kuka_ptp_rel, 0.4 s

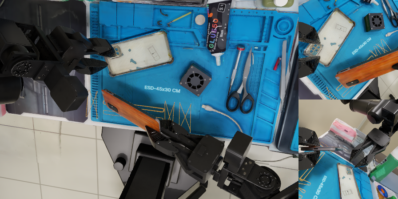R joints 17 -32 -1 -134 -62 67 28, 254 -23 105, 14 92 -36, 57 -37 -73, 8. L joints -33 42 -42 -108 -18 15 -92, 376 111 57, -19 -38 -91, -84 53 -4, 26. Camera 537 -91 702, -34 13 -93, 16 -97 -19

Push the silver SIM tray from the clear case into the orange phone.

R: PTP_REL {A1 0.09, A2 7.01, A3 -5.48, A4 4.09, A5 -12.78, A6 11.17, A7 -11.40}
R: GRIP(0.0)
L: PTP_REL {A1 -14.94, A2 -13.42, A3 -15.70, A4 18.12, A5 -3.68, A6 -8.52, A7 -0.09}
L: GRIP(26.2)
